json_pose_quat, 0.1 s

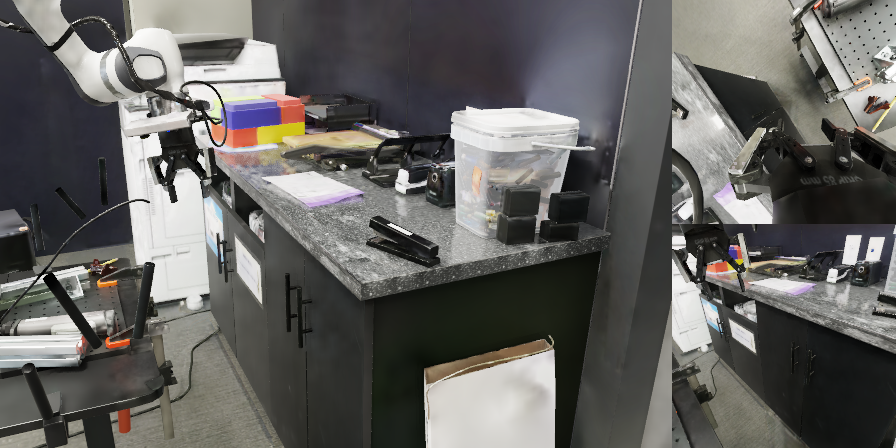R 462 122 191, 10 -20 -97, -85 48 -19, 65. Camera 310 -1146 579, 34 88 -34, 93 -36 0
{"arm": {"position": [0.462, 0.122, 0.191], "rotation": [0.007, 0.495, -0.862, 0.114], "gripper": 0.065}}

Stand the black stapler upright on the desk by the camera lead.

{"arm": {"position": [0.495, 0.100, 0.193], "rotation": [0.004, 0.533, -0.835, 0.138], "gripper": 0.066}}
